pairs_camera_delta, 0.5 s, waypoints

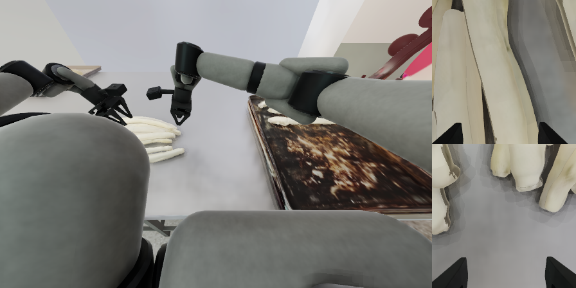R -146 -98 509, -31 66 68, -15 -74 65, 44. L -349 -96 500, 47 60 65, -8 76 -64, 42. Base. Camera 422, 0 -70 -72

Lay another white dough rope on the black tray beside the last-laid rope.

R: position x=-30 y=+6 z=-6 rotation rx=-0.3 ry=-0.9 rz=-1.7 grip=+1 | L: position x=-20 y=+4 z=+1 grip=-1 | base forward=+0 left=+0 turn_left=+0.1
